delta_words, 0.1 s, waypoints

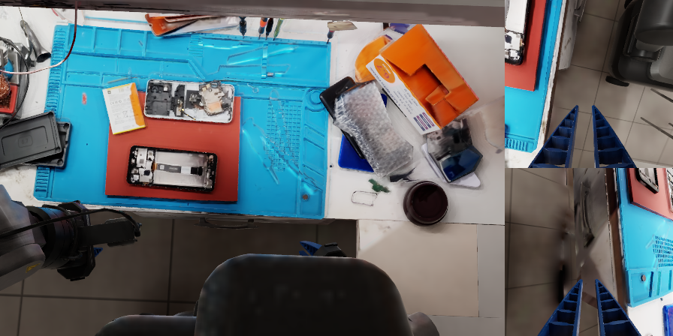R 98 1126 37, -41 75 52, 6 -55 83, 17. L -272 1053 46, 21 98 3, 18 -1 -98, 18. Camera 1120, 0 99 17, 100 0 0

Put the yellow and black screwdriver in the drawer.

done
